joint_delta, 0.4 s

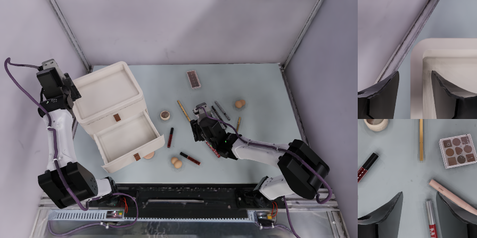R joints 49 82 38 10 19 12, 291 -55 92, 78 37 -51, 43 -90 1, 46. L joints 22 75 74 -30 -8 -4, 350 474 270, 74 44 -51, 51 -86 0, 44. Camera -175 7 949, 51 3 -86, 1 -100 -2

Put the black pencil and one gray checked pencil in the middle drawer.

R367523521494365420501
